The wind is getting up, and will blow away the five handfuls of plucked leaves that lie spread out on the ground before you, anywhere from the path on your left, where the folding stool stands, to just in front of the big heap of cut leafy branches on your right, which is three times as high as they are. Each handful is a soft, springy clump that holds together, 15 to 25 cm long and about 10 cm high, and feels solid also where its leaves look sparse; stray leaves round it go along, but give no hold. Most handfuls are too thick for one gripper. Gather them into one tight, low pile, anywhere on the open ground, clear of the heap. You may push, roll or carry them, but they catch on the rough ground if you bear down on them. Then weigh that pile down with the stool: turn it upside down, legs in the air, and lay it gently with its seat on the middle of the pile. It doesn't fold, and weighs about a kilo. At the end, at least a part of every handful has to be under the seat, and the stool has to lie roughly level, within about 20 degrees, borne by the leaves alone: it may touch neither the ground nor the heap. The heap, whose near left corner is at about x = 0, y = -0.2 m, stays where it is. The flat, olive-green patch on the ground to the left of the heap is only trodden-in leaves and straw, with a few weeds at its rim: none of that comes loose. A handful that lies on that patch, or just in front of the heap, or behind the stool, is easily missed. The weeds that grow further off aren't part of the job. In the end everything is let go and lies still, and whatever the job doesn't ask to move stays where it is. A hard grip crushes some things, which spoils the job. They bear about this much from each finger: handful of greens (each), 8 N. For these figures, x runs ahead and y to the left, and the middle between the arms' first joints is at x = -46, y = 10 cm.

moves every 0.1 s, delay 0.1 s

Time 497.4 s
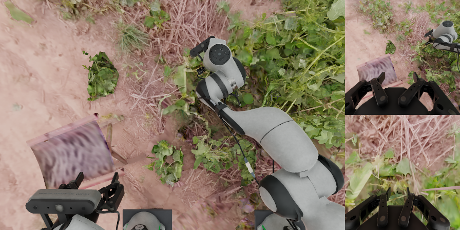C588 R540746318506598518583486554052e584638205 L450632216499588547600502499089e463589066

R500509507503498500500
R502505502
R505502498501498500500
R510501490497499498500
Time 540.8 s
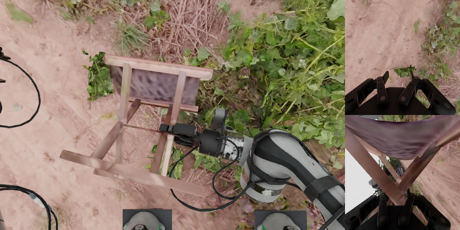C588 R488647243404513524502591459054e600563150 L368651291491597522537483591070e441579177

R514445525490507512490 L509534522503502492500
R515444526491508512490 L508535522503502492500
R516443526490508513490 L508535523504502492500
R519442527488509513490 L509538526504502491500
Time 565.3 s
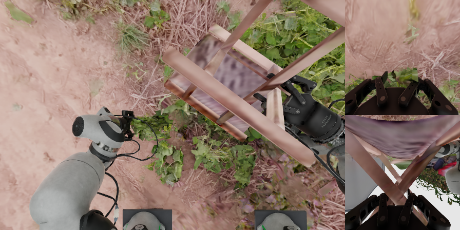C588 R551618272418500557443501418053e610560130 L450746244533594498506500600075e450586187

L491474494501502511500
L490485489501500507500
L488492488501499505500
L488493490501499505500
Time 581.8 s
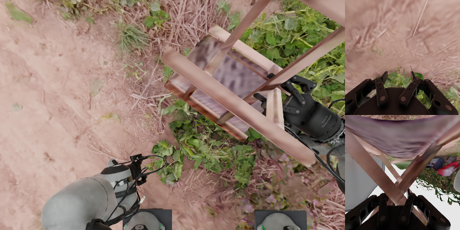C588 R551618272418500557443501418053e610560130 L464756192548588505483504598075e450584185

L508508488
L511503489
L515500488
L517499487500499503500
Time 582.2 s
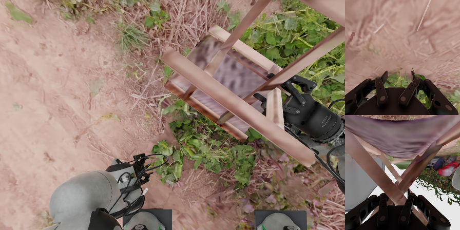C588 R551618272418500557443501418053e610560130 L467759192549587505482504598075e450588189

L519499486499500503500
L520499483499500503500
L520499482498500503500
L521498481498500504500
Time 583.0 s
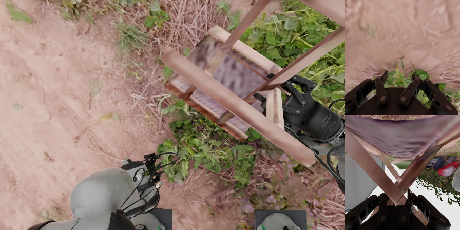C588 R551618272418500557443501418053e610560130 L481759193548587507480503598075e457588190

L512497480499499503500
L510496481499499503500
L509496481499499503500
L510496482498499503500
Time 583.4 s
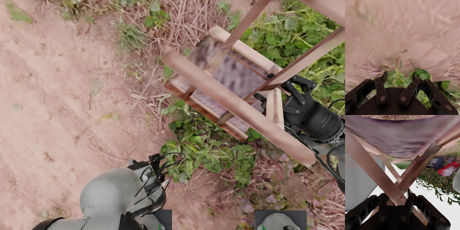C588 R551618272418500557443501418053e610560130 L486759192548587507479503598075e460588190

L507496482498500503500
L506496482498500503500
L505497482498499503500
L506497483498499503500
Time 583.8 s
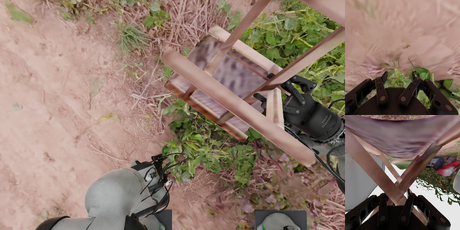C588 R551618272418500557443501418053e610560130 L489759192548587507479503598075e462588190

L506497483499499503500
L506497483499499503500
L503497483499500503500
L500497483498500503500
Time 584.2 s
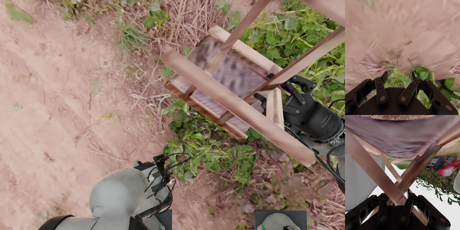C588 R551618272418500557443501418053e610560130 L492759191548587508478503598075e464588190

L498497484498500503500
L497497484498499503500
L496497484498499503500
L496497484498499503500
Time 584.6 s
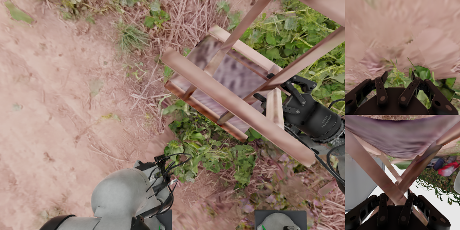C588 R551618272418500557443501418053e610560130 L493759191548587508478503598075e464588190

L497497486
L497496489
L497496495
L497496499
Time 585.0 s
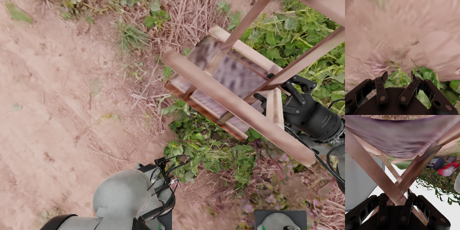C588 R551618272418500557443501418053e610560130 L492759187546589506478505597075e465588190

L497496502
L498496504
L499496504
L499496503
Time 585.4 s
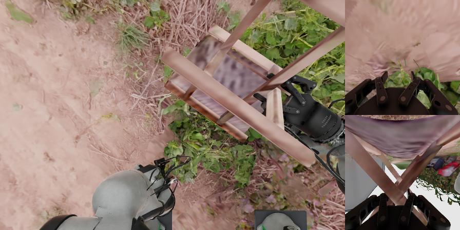C588 R551618272418500557443501418053e610560130 L492759187546589506478505597075e464588190

L500497502
L500498500
hold
hold
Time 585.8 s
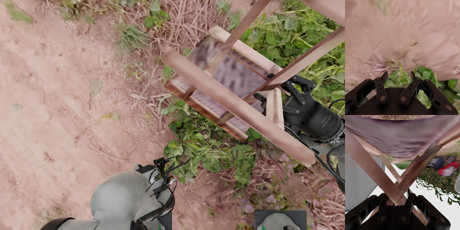C588 R551618272418500557443501418053e610560130 L492758187546589507478504597075e464587189

hold
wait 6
R504509489500497501490 L491497498
R508518478501495501490 L480492496
R508518478501496501490 L480492496
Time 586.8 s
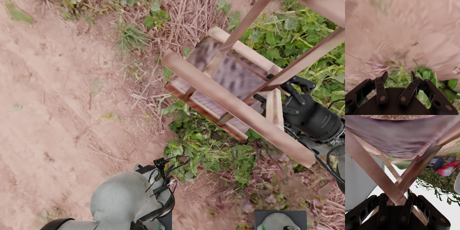C588 R551619270417500556444501417053e610560130 L491758187546589507478504597075e464587189

R512523473501495502490 L476488496
R513525470503495501490 L476486497
R514527465504493502490 L476483497
R512521472504495501490 L481485497
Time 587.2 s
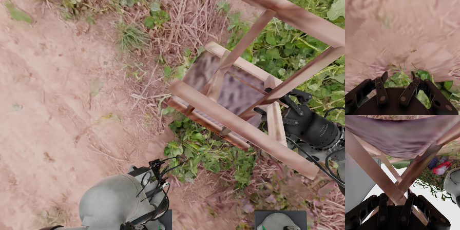C588 R553626262414498550450499414053e611560130 L485756186545589507478504597075e460585187

R512522472504495502490 L480480499501501497500
R511523471504495502490 L479474500502501496500
R512526467504494502490 L476469502502501494500
R510523474504495502490 L481472503502500495500
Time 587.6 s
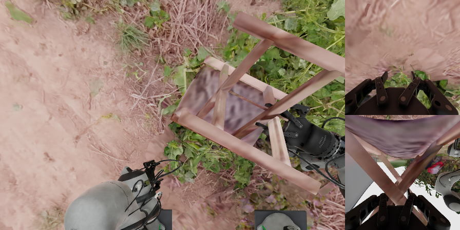C588 R557632253411496544455500410053e612560130 L479752185546588506480504598075e457581183

R511525474504495502490 L481468504503500494500
R512527474504494503490 L482464504503500493500
R513531470504493503490 L480460504503501492500
R511527478503495503490 L483466504502500494500
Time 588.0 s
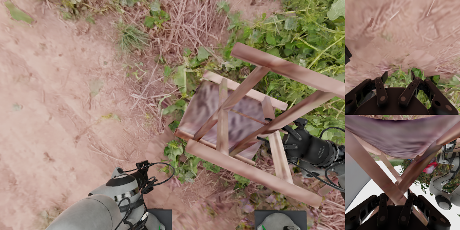C588 R560639243408494538462502408053e613560131 L473744186551586508481502598075e453574174

R511529477503495503490 L481465505503500494500
R511529475503494503490 L481464505502500493500
R512531469504493504490 L478462507502501492500
R511526476503495504490 L481468506502500494500
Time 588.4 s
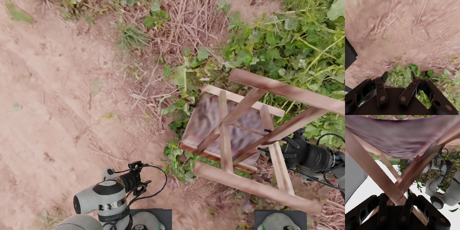C588 R563646235405493532468503405053e615560136 L467736188556583509482501598075e451568163

R511528475503495505490 L479467507502500494500
R511529473503494505490 L479466507501500493500
R512531467504492505490 L476464509500501491500
R510526474503494505490 L478470509500500493500
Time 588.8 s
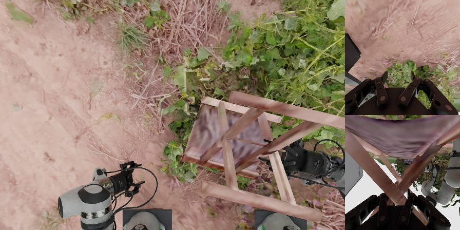C588 R566654226404491525474504403053e618561144 L461727190561579510483500599075e450565153

R510529475503494505490 L474469512500500493500
R510531475504493505490 L472469512500501493500
R511535471504491506490 L468465514500501492500
R508528479503493506490 L473473511499501494500
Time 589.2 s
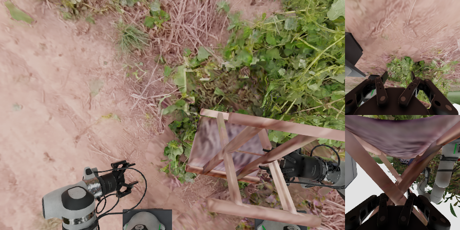C588 R569662218402490518481506402053e621564153 L455718193567573512484499599075e449563147

R508533483502496506490 L472474510499501495500
R506537484502498505490 L473475508498501494500
R505535484502498504490 L476477507498502495500
R504540486501499504490 L479483504497501497500
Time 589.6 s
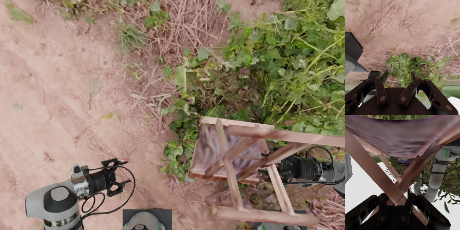C588 R571671213402488514485507401053e625569164 L449711196571569513484498599075e448563145

R502544490501499505490 L485491500497501498500
R501537492501499505490 L490496497496501499500
R499532493501498504490 L492498496496501499500
R498526492501498504490 L492499496496501500500
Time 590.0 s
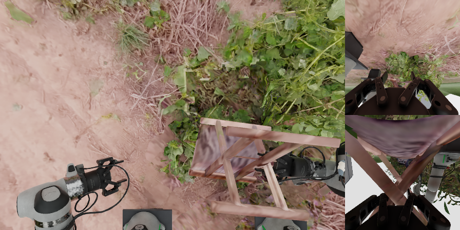C588 R573682212402488515484506401053e628575174 L447708198573567514484497599075e447563144

R496520491502498504490 L491499496496501500500
R495521490502498503490 L492499497497501500500
R494524488501498502490 L494500499
R494527487 L497501500
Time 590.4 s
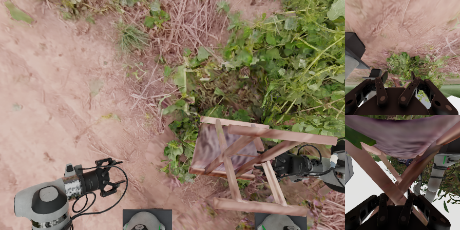C588 R573685213402485515484507402053e630580180 L445707197573568512485500599075e447563144

R493531487 L499502500
R492534486 L500503500
R491536485 L501503499
R491538484500497498490 L500503500
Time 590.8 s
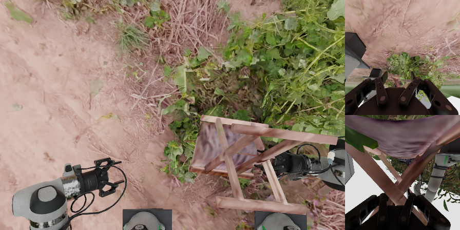C588 R574686214403483516483507402053e631583182 L445707197573568511485500599075e447563144

R490538483500497498490 L500503500
R489539482499496497490
R488540482499496497490
R487542481499496496490
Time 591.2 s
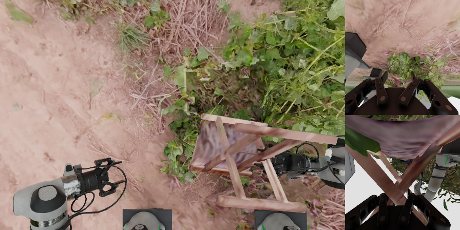C588 R575688215403481517482508402053e632585185 L445708197573567511485501599075e447563145

R486541480499496496490
R486540479498495496490
R485539479498495495490
R484538478498495495490
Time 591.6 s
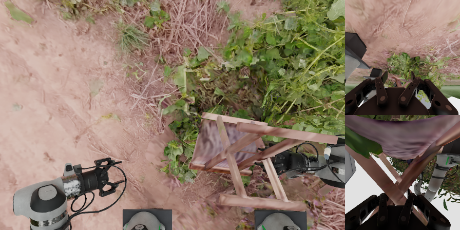C588 R576689216404480517481508402053e633587186 L444708197573567510485501599075e446563145

R484537478498495495490
R484537478498495495490
R484537478498495495490
R485537479497495494490
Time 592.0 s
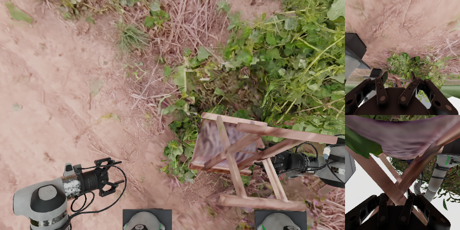C588 R576689215404479517481509402053e633587186 L444708197573567510485501599075e446563145

R486537479497495494490
R486537479496495494490
R486536480496495494490
R486536480496495494490
R486536480496495494490
R486536480496495494490
R486536480496495494490
R486536480496495494490
R486536480496495494490
R486536480496495494490
R500500500500500500490 L500500500
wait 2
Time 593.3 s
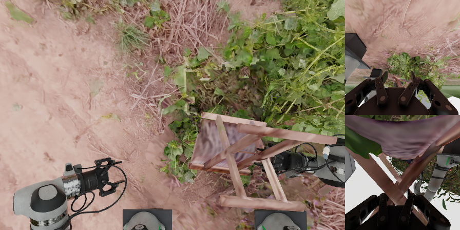C588 R575689215404478517481510402053e634588187 L445708197573567510485501599075e446563145

hold
R499501497
R499501497
R499501497
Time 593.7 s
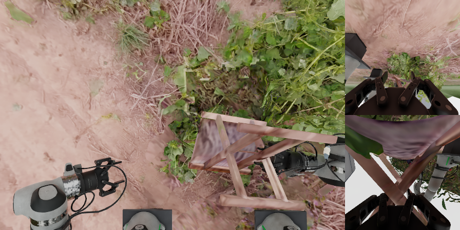C588 R575689216404478516481510402053e634588187 L445708197573567510485501599075e446563145

R499501497
R499501497
R499501497
R499501498
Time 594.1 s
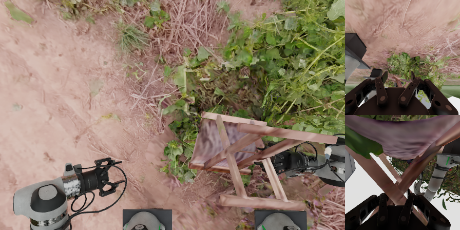C588 R576689216404478517481510402053e635588186 L445708197573567510485501599075e446563145

R499500498
R498500498
R498500498
R498500498
R498491498 L500500500500500500460
R499481498 L500500500500500500460
R499472497 L514504504500501499460
R499464497 L527509508500502498460
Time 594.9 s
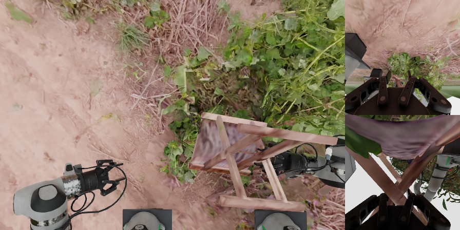C588 R575689215404479517480510402053e634587185 L445708197573567510485501599048e447563146

R500465498 L527510508500502498468
R501460498 L533514509500503498475
R502458497499499501490 L535518510500503498491
R503461496 L533519509499503498500
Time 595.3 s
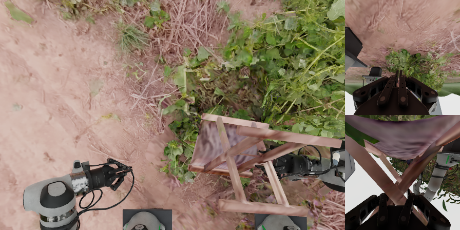C588 R574683214403481517481510402053e633581180 L453708199575565511486500599007e448563147

R504455493498498500490 L536522509499504498500
R505450490498498500490 L538524510499504497500
R505451491498498500490 L535522509499504498500
R505449491498499499490 L537523509498504498500
